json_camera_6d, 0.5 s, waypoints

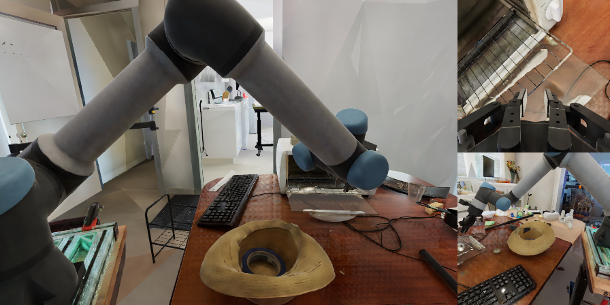R 381 109 775, 27 66 71, 62 45 -65, 25. Camera 455, -5 -96 -28
{"arm": {"position": [0.381, 0.109, 0.775], "rotation": [0.740, -0.609, 0.286, 0.617, 0.445, -0.649], "gripper": 0.025}}

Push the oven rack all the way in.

{"arm": {"position": [0.378, 0.118, 0.767], "rotation": [0.353, -0.844, 0.404, 0.909, 0.206, -0.363], "gripper": 0.026}}
